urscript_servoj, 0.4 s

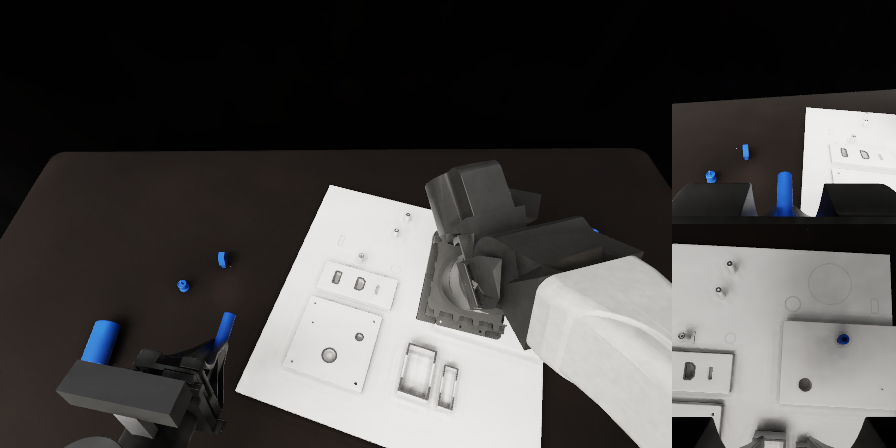R joints 15 101 78 -43 13 27, 373 -173 91, 44 -12 -89, -27 -96 0, 37. L joints -32 80 17 52 -21 -4, 335 109 92, 97 -18 -18, -19 -98 1, 11. Camera 175 -36 559, 59 0 -80, 0 -100 -1
servoj([0.2545, 1.7608, 1.3584, -0.7570, 0.2316, 0.4737]) # right
rq_move(128) # right
servoj([-0.5597, 1.3875, 0.2904, 0.9108, -0.3603, -0.0776]) # left
rq_move(216) # left

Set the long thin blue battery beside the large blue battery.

servoj([0.1136, 1.6549, 1.1463, -0.4089, 0.1377, 0.1938]) # right
rq_move(130) # right
servoj([-0.3724, 1.2726, 0.2795, 0.7321, -0.2431, -0.0711]) # left
rq_move(255) # left
